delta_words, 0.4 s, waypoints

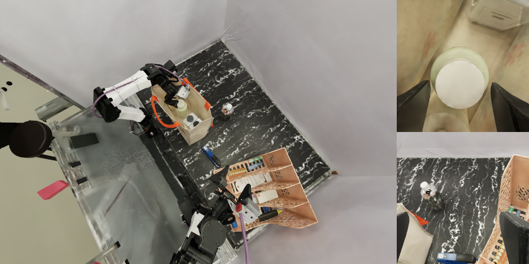R 134 586 -2, 64 10 76, 73 23 -64, 91. L -99 880 399, 58 73 -35, -47 -5 -88, 58. Camera 1044, 0 97 25, 100 0 0

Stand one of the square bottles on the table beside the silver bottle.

R right 0 tipaway 0 L right 32 up 70 near 34 tipnear 3 cw 9 tipright 7 close 1
